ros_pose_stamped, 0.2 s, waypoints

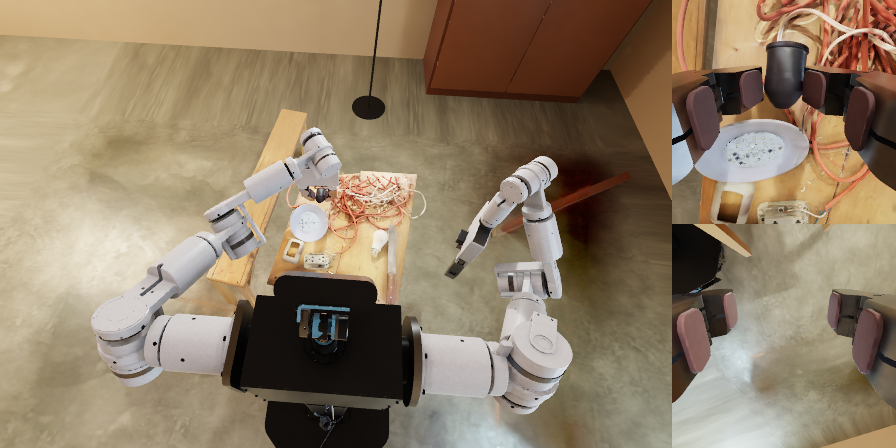R 414 -415 122, 4 1 -100, 89 -45 4, 101. L 671 88 74, 21 0 -98, 0 -100 0, 35. Camera -142 -23 1273, 50 3 -86, 8 -100 1
right_pose: {position: {x: 0.4141, y: -0.4148, z: 0.1221}, orientation: {x: 0.850, y: 0.526, z: 0.021, w: 0.008}}
right_gripper: {position: 0.1010}
left_pose: {position: {x: 0.6710, y: 0.0879, z: 0.0741}, orientation: {x: 0.994, y: 0.000, z: 0.107, w: 0.001}}
left_gripper: {position: 0.0351}

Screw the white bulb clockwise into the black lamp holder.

right_pose: {position: {x: 0.4140, y: -0.4149, z: 0.1220}, orientation: {x: 0.850, y: 0.526, z: 0.020, w: 0.008}}
left_pose: {position: {x: 0.6737, y: 0.0670, z: 0.1152}, orientation: {x: 0.989, y: -0.060, z: 0.136, w: 0.012}}
left_gripper: {position: 0.0345}
